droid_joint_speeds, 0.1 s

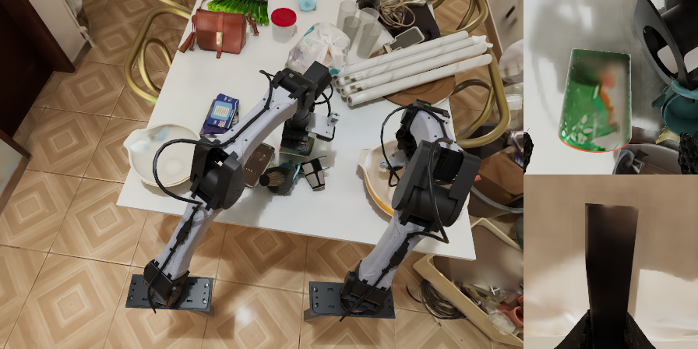R joints -19 115 86 -65 41 -84, 305 -454 98, -27 -60 -75, 91 -41 0, 17. L joints -38 140 142 -77 0 63, 417 -91 131, 20 -16 -97, -96 18 -23, 93. Camera -91 6 858, 46 0 -89, 4 -100 1

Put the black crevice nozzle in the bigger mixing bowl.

[0.00, 0.01, -0.10, 0.12, 0.00, 0.00, 0.99, 0.00, 0.00, 0.00, -0.01, 0.00, 0.00, 0.00]
